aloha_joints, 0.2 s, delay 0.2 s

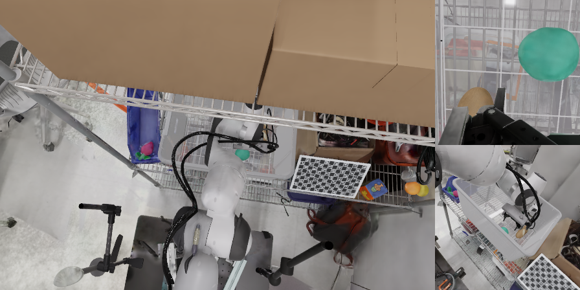R joints -2 58 -8 -68 6 118 -15, 712 -95 91, -15 0 -99, -9 100 1, 87. Camera 324 -40 1328, 28 5 -96, 17 -99 0
[-0.033, 1.020, -0.139, -1.182, 0.112, 2.051, -0.259, 0.99]

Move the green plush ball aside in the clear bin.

[-0.013, 0.987, -0.154, -1.215, 0.086, 1.997, -0.251, 0.99]
